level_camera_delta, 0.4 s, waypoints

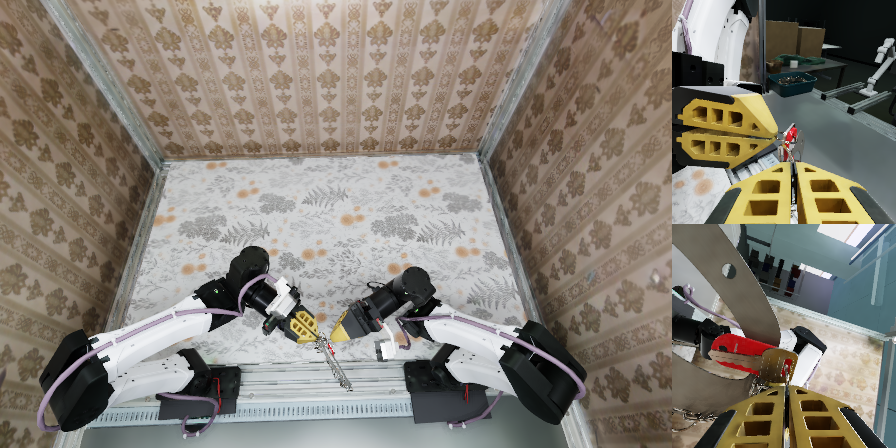R -8 722 190, -81 -3 -58, 21 -95 -24, 2. L -55 724 194, 82 8 -57, -56 -9 -82, 2. Camera 973, -1 85 53, 100 1 0

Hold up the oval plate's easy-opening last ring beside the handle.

R498503502500501500498 L500500500500500500498
